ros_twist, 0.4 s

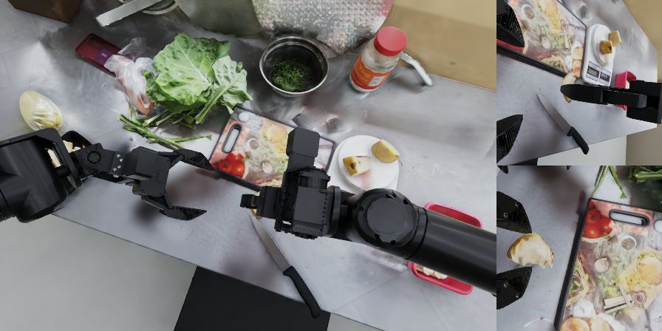R 350 107 109, 8 28 -96, 16 -95 -26, 46. L 344 219 125, 17 -79 -59, -98 -17 -6, 88. Camera 234 96 771, 28 9 -95, 32 -95 0

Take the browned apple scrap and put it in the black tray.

right_twist: {linear: {x: -0.001, y: 0.051, z: 0.010}, angular: {x: 0.06, y: 0.00, z: 0.02}}
right_gripper: {position: 0.039}
left_twist: {linear: {x: 0.009, y: -0.054, z: 0.006}, angular: {x: 0.00, y: 0.01, z: -0.06}}
left_gripper: {position: 0.088}
